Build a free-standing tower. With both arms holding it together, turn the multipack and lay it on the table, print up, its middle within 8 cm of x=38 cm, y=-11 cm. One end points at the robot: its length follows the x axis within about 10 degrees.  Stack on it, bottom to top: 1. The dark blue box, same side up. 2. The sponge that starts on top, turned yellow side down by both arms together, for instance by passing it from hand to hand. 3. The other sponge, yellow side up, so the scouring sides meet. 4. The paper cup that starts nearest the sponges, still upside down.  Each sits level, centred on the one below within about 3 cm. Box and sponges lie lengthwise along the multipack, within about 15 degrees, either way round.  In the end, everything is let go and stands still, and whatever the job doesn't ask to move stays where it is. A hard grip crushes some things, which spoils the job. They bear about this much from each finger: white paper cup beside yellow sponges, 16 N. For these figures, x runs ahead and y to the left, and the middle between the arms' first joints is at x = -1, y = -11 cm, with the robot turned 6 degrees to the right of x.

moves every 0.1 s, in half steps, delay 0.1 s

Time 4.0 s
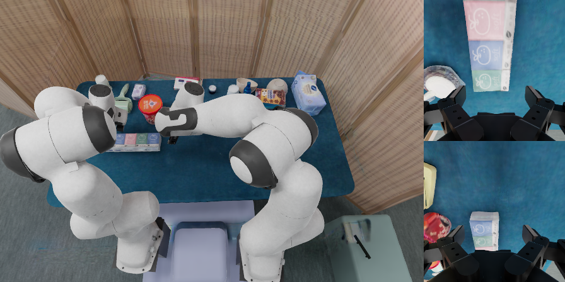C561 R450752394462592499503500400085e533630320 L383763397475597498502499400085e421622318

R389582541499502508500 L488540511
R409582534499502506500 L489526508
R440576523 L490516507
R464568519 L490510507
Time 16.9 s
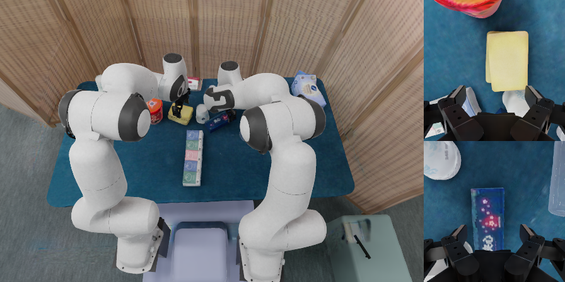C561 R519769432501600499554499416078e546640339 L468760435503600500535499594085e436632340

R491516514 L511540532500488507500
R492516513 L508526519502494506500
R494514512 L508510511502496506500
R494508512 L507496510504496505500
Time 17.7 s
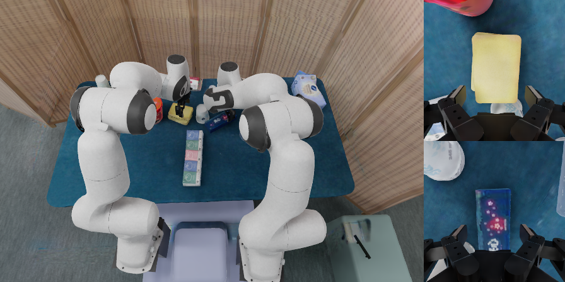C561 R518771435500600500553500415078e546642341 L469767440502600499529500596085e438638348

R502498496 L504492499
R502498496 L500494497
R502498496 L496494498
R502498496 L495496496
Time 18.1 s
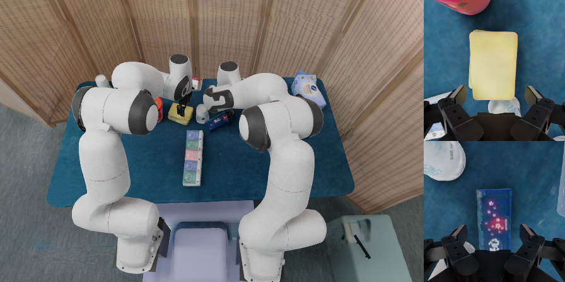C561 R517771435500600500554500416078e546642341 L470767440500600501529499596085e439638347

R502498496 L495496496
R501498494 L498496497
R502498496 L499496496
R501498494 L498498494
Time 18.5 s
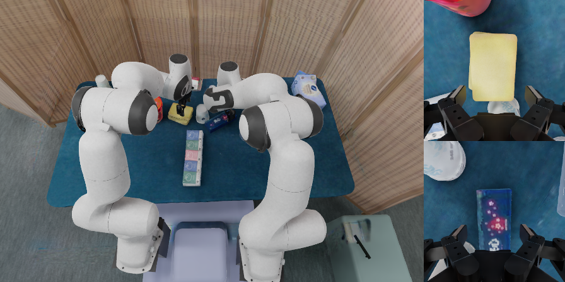C561 R517771435500600500554500416078e546642341 L470766441500600501528499596085e439638347

R501498494 L498498494
R501498494 L500500493
R502498496 L500500493
R502498496 L498500494
L499500496
hold
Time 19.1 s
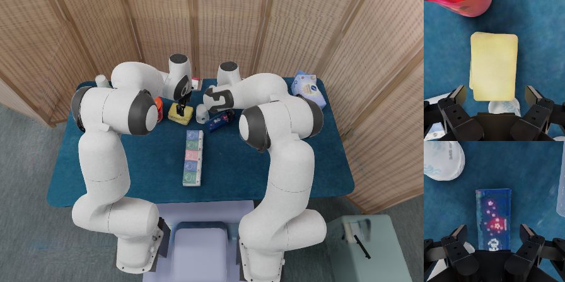C561 R518771435500600500554500416078e546642341 L469766440500600500528500596085e439638347

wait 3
R490512503 L506510505
R477528506 L511522512
R482546506 L509532513
R489564505 L509542513
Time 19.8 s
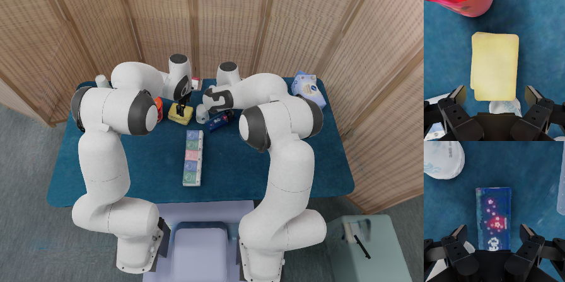C561 R517772434500600499554499416078e546643342 L469766440500600500529500596085e439638347

R497570507 L507550513
R500568510 L505554514
R501552514506500501500 L505554514
R500536517507500500500 L503552510
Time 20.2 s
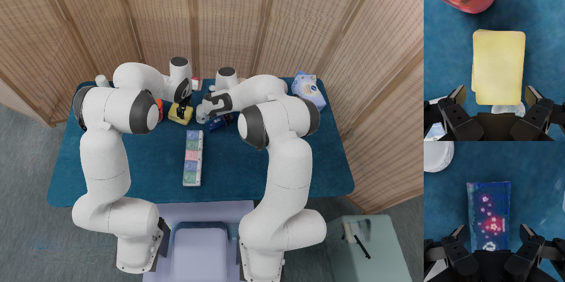C561 R516779432500600497554497416078e545645344 L469771439500600498529501596085e439639349

R501522519507500500500 L504542512
R500514520507500500500 L502530513
R500514520506500501460 L503522515
R498512518506500501460 L504516516
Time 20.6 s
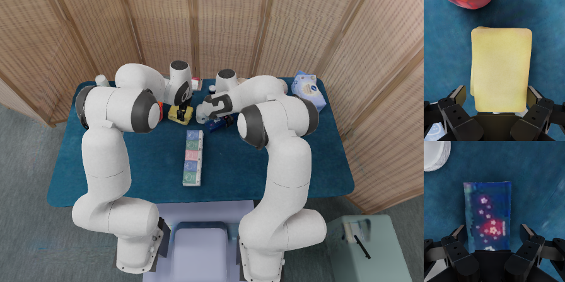C561 R516781432501600497554497416076e545646345 L469775438500600498529502596085e439641351

R499512516506500501460 L504514516504498499460
R498512511503500500466 L504514516504498499460
R497508507503500500475 L502514513503498500464
R498508504500500500481 L501514509500498500474
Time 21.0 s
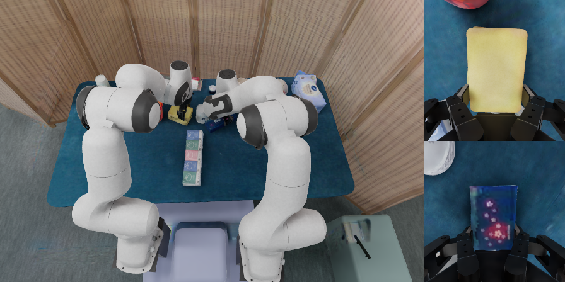C561 R517781434500600500554500416048e545647345 L470775439500600500529500596068e440641351

R498508504500500500483 L502512506500498500481
R498508504500500500483 L502512506500498500481
R506492501500500500483 L502490506500498500481
R512474499 L502470506
R525438494 L503428498
R538402487 L503386488
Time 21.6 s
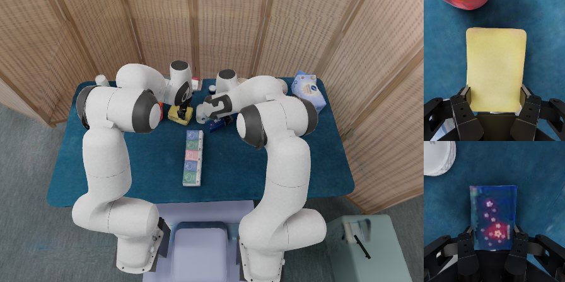C561 R517781434501600500553500415047e545645344 L470773440500600501529499596063e440639349

R523372454498482501490 L504348458504504492490
R507356414497466502490 L507324428510510483490
R461380370494446502490 L501344406520526466490
R459416379494456502490 L490390408517524468490
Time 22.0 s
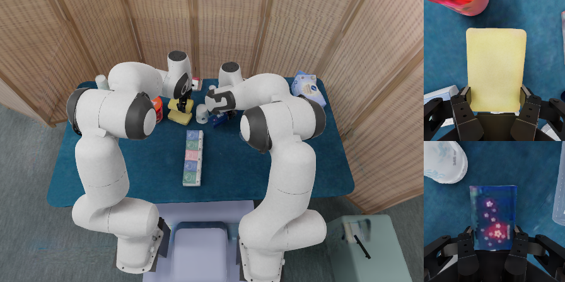C561 R519768433501600503560502420047e546640338 L472756439505600505531494595063e438633340

R438444362493448500490 L477424410523530464490
R461468395493462500490 L473454428523524471490
R445478387493448500490 L476466436525528467490
R465482417496462501490 L477470445525526470490
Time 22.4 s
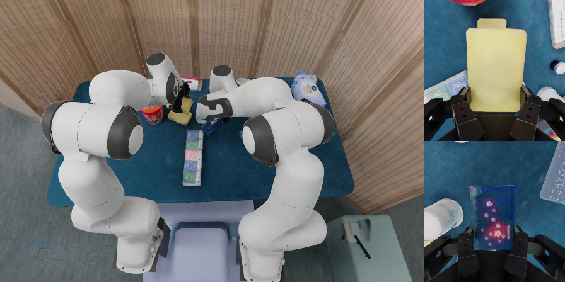C561 R510761419501600502577501436047e546631328 L471744429524596513540478589063e435624324

R443482401496448501490 L477468445529530465490
R459480423498460501490 L479468451529528469490
R439480406500448503490 L477468448533532464490
R459480426501462502490 L480470452529528469490
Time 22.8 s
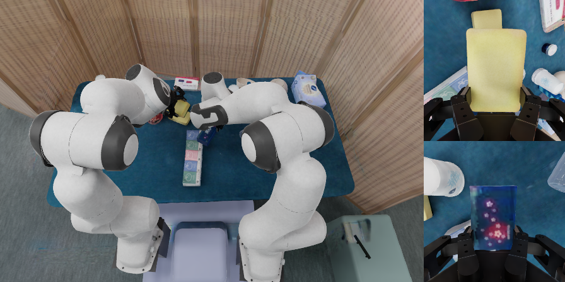C561 R501760409501600500589499454047e544629324 L467742423542588521545460580063e434621316

R441480407501450502490 L477466445537536456490
R432482396501448502490 L471462439543544444490
R421486384501444502490 L465460434552552433490
R429504391500452500490 L455460431558554426490
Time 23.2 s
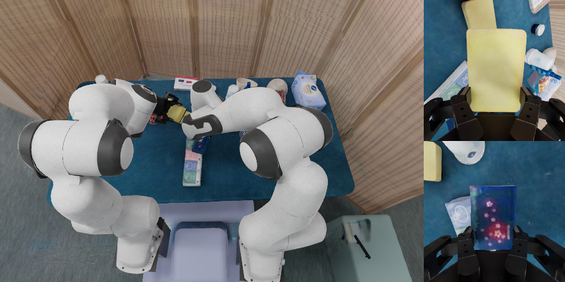C561 R491760398500600500597500477047e542627319 L463741416563574523547440565063e431620312

R443522403500460500490 L450462435561552424490
R472538437500474500490 L451466439561550424490
R494550465500484500490 L452472443561550424490
R507548485500490500490 L450480445557548429490
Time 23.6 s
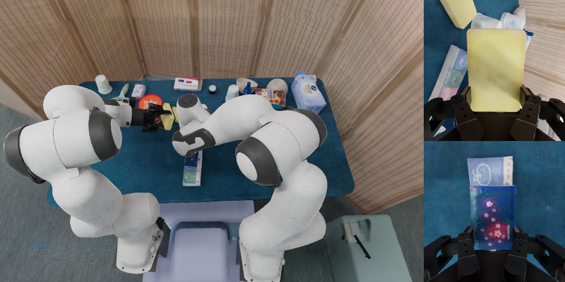C561 R480764385500600500600500494047e539627317 L455736403590540518533412534063e423622316

R508544494 L445484451554546434490
R506530498 L449488463543536447490
R505514496 L456488473536528457490
R503504498 L473488490526518471490
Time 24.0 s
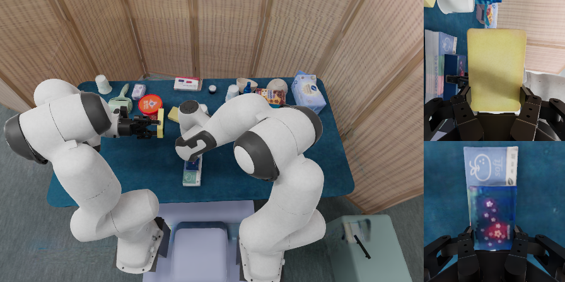C561 R481770384500600500600500498047e539629321 L446736392600508502508401508064e413629332

L486484501519512482490
L493480507513506488490
R503498498 L496476508512504489490
R503498498 L496476508510504490490
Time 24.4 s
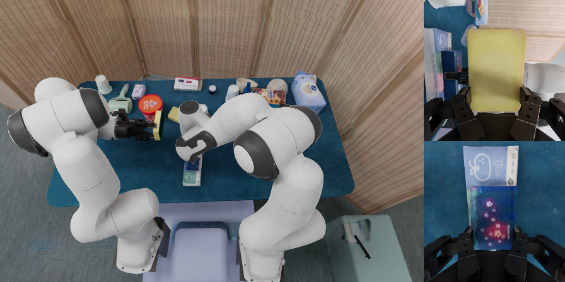C561 R481770384500600500600500498047e538629321 L445736391600504499504400505064e410633337

R503498498 L497478507511504492490
R503498498 L497486507508502494490
R502498496 L496492505506500495490
R502498496
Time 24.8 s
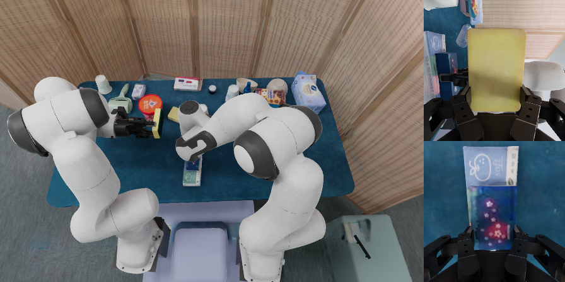C561 R481770384500600500600500498047e538629321 L445734392600501497501400501064e410633337

R502498496
R502498496
R503498498
R503498498
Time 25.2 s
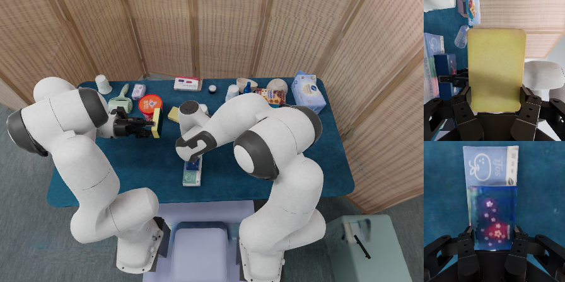C561 R481770384500600500600500498047e538629321 L444734392600500498500400500064e409633338

R503498498
hold
hold
hold
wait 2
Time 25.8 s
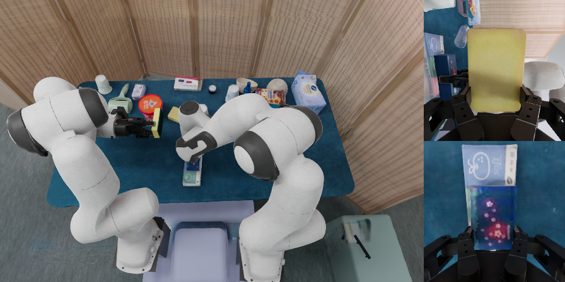C561 R481770383500600500600500498047e539628321 L444734392600499497499400500064e409633338

hold
R498502501
R498506501
R498506501500500500538
R498506501500500500538
R500504500500500500538
R500502500500500500528
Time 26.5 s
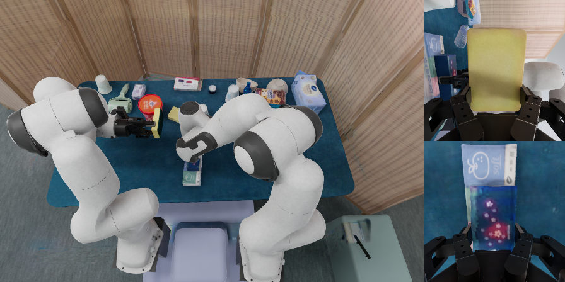C561 R482770383500600500600500498061e539628321 L444734392600499497499400500064e409633338

R502492499500500500519
R502484496500500500510
R502472496
R502464496
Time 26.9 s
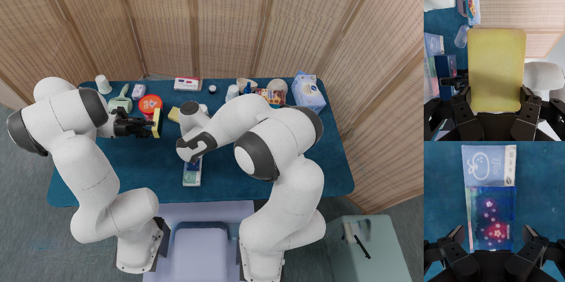C561 R482770383500600501600500498085e539628320 L444734392600499497499400500064e409633338

R498430497499500508500
R493400497496500515500
R490392503496498535500
R496412505497496534500
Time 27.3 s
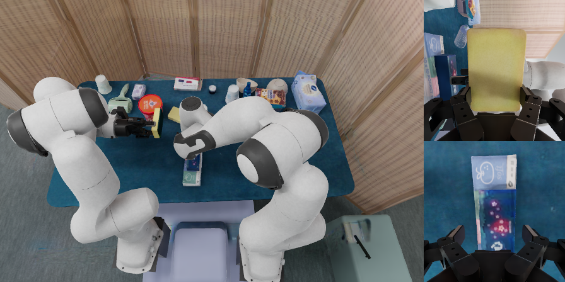C561 R479761385494600502600506495085e540625314 L444734392600500497499400500064e409633338

R497426507498494546500
R500450503501494539500
R485458511500494552500
R485470513502494543500
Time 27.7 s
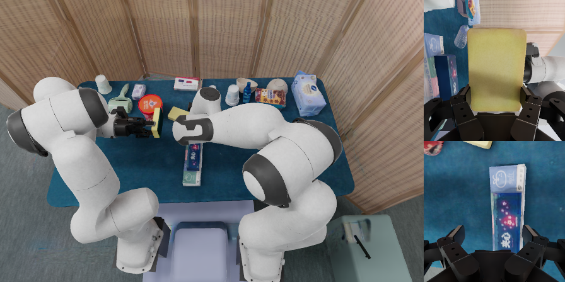C561 R478749387472596501596528495085e542622304 L444733392600500497500400499064e409633338

R472466525504494556500
R461464535504494571500
R447458543505494585500
R440454553505492595500
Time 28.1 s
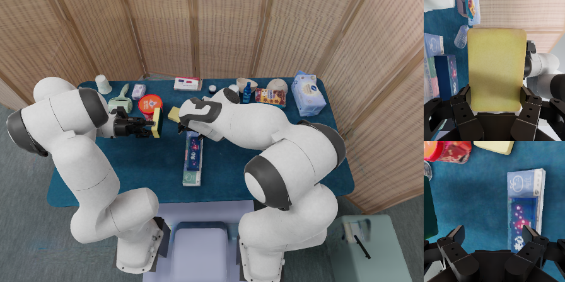C561 R476745389447585503584553495085e543621304 L444733392600500498500400499064e409633338

R433454568505492600500
R426458575505494603500
R420462580506496604500
R412468576508498600500
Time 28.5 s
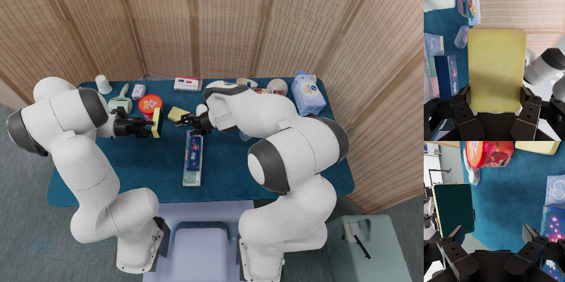C561 R468738395412548502548588497085e547625314 L444733392600500498500400500064e409633338

R407470569507500596500
R412476559507500579500
R422478549507502564500
R446480544507502544500
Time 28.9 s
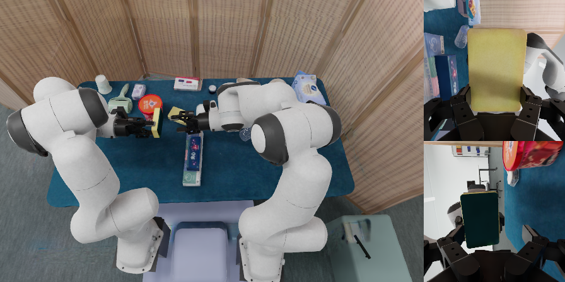C561 R458737398401517501517599497085e551632329 L444734392600500498500400500064e409633338

R464476539508504531500
R477474536508504521500
R483470532508504519500
R487472529507504517500
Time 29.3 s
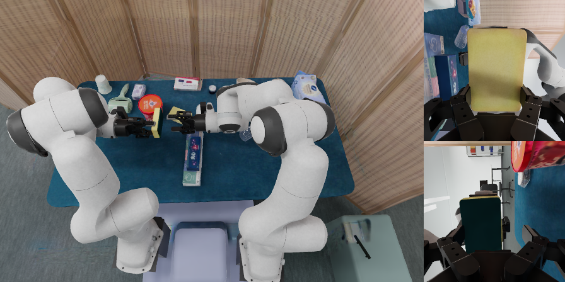C561 R454737400400507501507600497085e552637337 L444733392600500498500400500064e409633338

R487474527507504517500
R491482521505504514500
R496490515504504509500
R499498508
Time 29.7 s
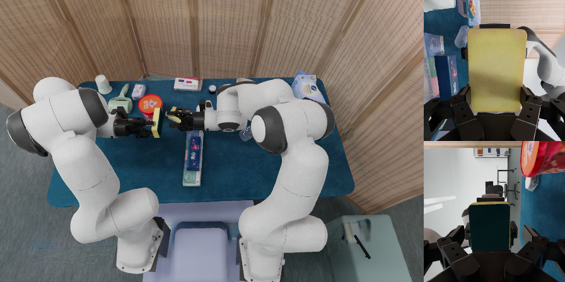C561 R452734403400501502501600500085e552639338 L444733392600500498500400500064e409633338

hold
hold
hold
hold
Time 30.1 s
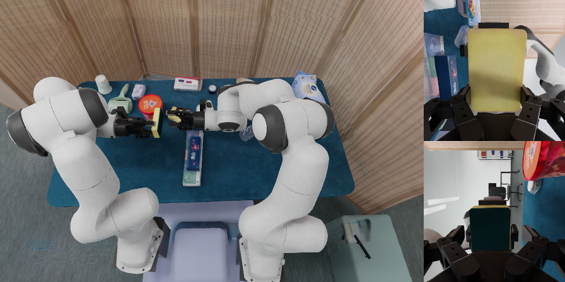C561 R452734404400499503499600501085e553640339 L444733392600500498500400500064e409633338

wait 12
R503502498
R502502496
R492494499
R484486502
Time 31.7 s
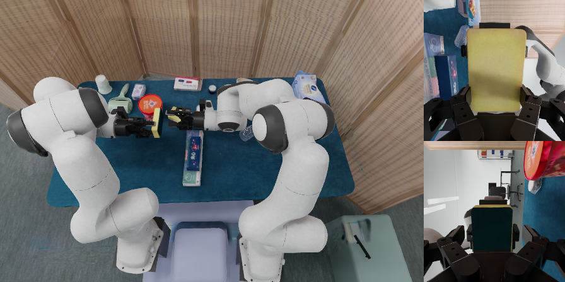C561 R452733404400500503500600501085e553639339 L444733392600500498500400500064e409633338

R472488503
R461494501
R456502500
R454506504499498498500
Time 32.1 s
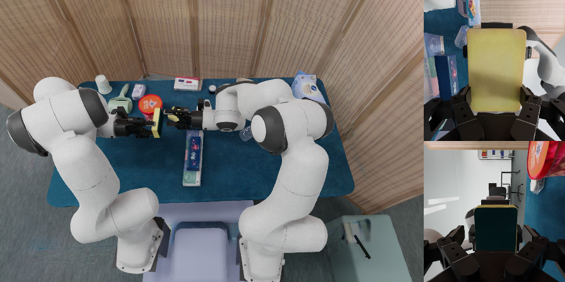C561 R450732403400499503499600501085e552638338 L444733392600500498500400500064e409633338

R454506508
R455504513
R465506516
R475508516
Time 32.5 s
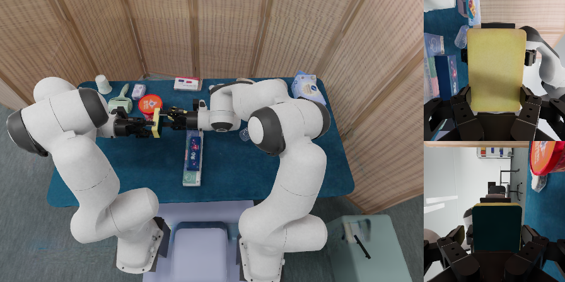C561 R444731402400500502500600502085e550638338 L444733392600500498500400500064e409633338

R482510516
R486512518
R486512518498500501460
R488510514498500501460
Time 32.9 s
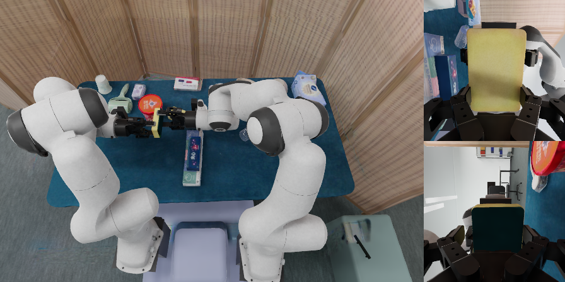C561 R443731402400501503501600502083e549639338 L444733392600500498500400500064e409633338

R490508510498500501464
R494500505500498503474
R495496504501498502479 L505500496
R498496501501498502481 L506498495
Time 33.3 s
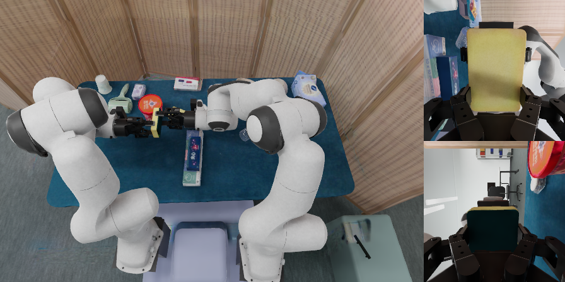C561 R442733404400500503500600500064e549641340 L443734392600500499500400500064e409633338

R498494501501498502481 L508498494
R498494501500498500481 L508498494
R498494501 L508498494
R498494501 L508498494
R498494501 L508498494
R498494501 L508498494
R498494501 L508498494
R500494500 L508498494
R500496500 L508498494499504498521
R500496500 L508498494499504498521
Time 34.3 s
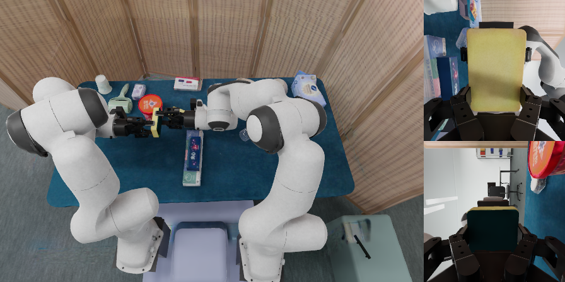C561 R442733404400500503500600500064e549641340 L443734392600500499500400500064e409633338

R500496500 L505498494499504498521
L499498496499504498513
R523502494 L474498499
R541504492 L453500500
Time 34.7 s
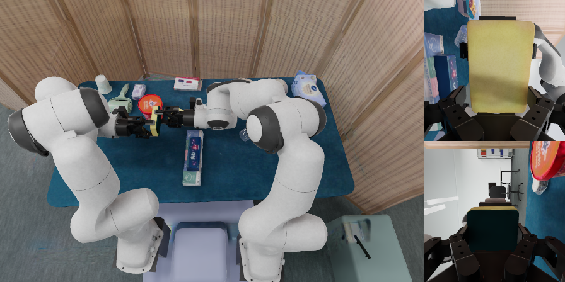C561 R442732405400500503500600500064e549641340 L446734392600500497500400500085e410633338

R575508488500500480490 L436504507492490513500
R606508483499500461490 L421510517483480527500
R618510472500502436490 L428516523472468547500
R618504459500502418490 L442514525463460561500
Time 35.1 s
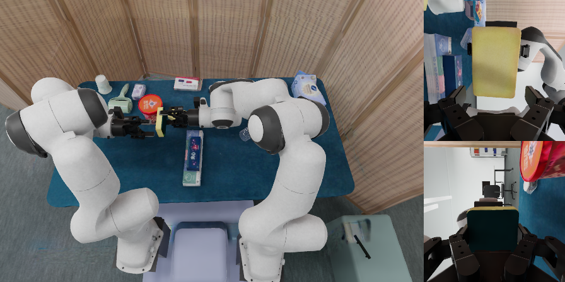C561 R449736406400509501509600500064e550639338 L439735393600506502506400505085e410632335

R605500444500502408490 L462506520459456569500
R595500434500502404490 L479500515457452573500
R585508426500504401490 L489498513457450573500
R581514424501504403490 L493498510457450573500
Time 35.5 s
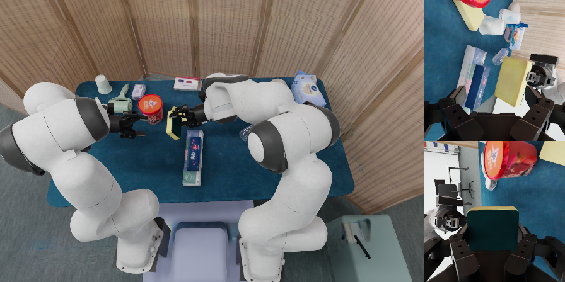C561 R462738403414551500551586499064e547628322 L433739398590541516535411530085e417624320

R580522423501504403490 L492502506457450573500
R581530424501504406490 L487504507458450575500
R580538430500506411490 L485506511459450574500
R566534445502506434490 L486502508473462552500
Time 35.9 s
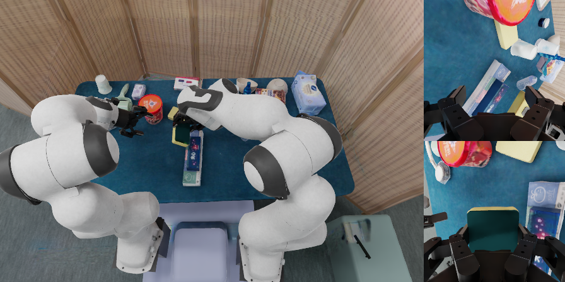C561 R469741394449586499586551500064e543623308 L434741400563575520554439558085e426619303

R569542448501506433490 L484504512473462552500
R568560454500506431490 L476512515469458557500
R566580455499506424490 L474518519462454567500
R548588460497504445490 L477516526464454566500
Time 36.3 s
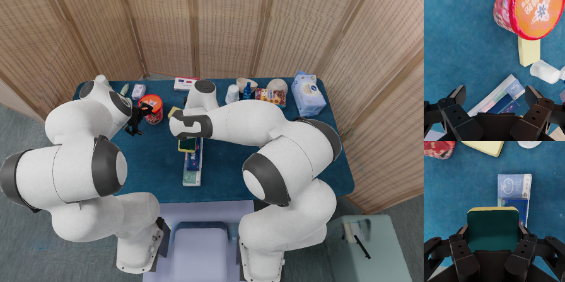C561 R477748389486599502599514499064e542622307 L433743401532594513556471578085e432618297

R531568471495504469490 L479510530475462550500
R523564484492504486490 L478512541475460550500
R524550495494504492490 L478514538483470534500
R523546498496502495490 L480514534487480519500
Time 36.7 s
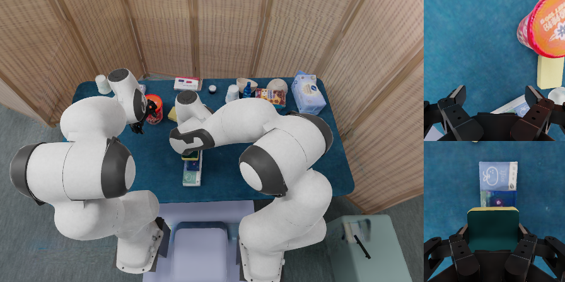C561 R479756385498600501600502498064e540624311 L433743402506600504548493587085e435618299

R520534498 L483510527493488507500
R519524499 L480508520494492502500
R518516497 L482504516496494501500
R518510497 L485502513496496501500
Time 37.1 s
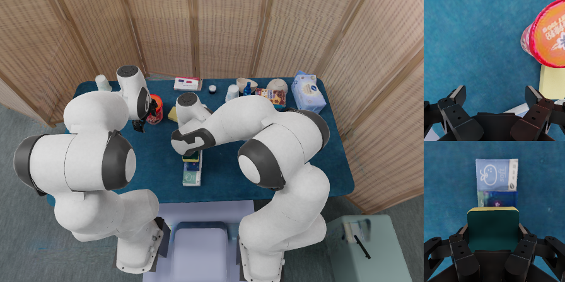C561 R479760385498600500600502498064e540625315 L432744404501600501544498590085e434619303

R519508496 L489502513
R519508496 L495502511
R518508494 L499504506
R514508492
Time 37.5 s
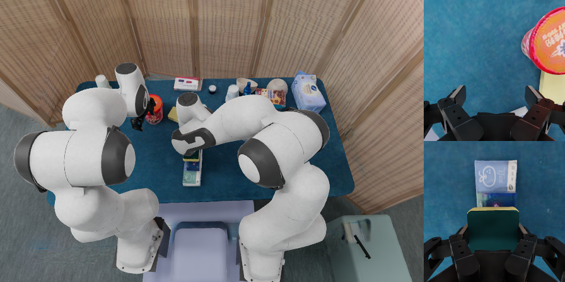C561 R480760386499600501600501498064e540626315 L431744406500600500542500591085e434619305

R511506492
R507502493
R504500495
R502498496
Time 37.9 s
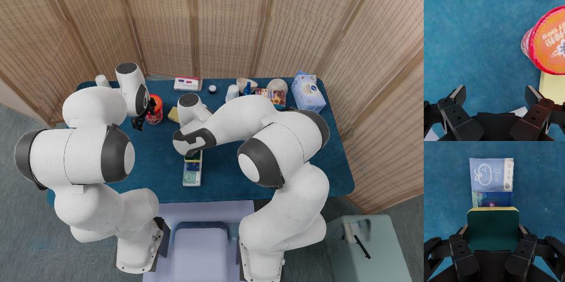C561 R481761385500600500600500498064e540626315 L431745406501600499542500591085e433619306

hold
hold
hold
R503496500
R503496500
R503496500
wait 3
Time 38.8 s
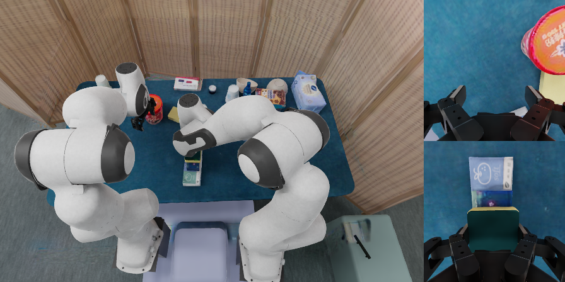C561 R481761385500600500600500498064e540626315 L431745406501600499542500591085e433619306

hold
hold
hold
hold
hold
